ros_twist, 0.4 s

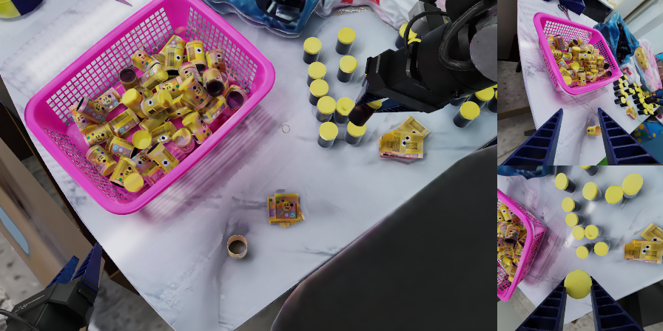R 316 -313 161, 39 18 -90, -66 -63 -41, 30. L 370 135 193, 60 -65 -47, -28 -72 64, 49. Camera 143 43 899, 26 -20 -94, -61 -79 0

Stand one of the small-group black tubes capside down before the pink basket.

right_twist: {linear: {x: 0.005, y: 0.224, z: 0.069}, angular: {x: 0.88, y: 0.21, z: -0.35}}
right_gripper: {position: 0.019}
left_twist: {linear: {x: -0.035, y: -0.142, z: 0.034}, angular: {x: -0.73, y: 0.21, z: -0.23}}
left_gripper: {position: 0.047}
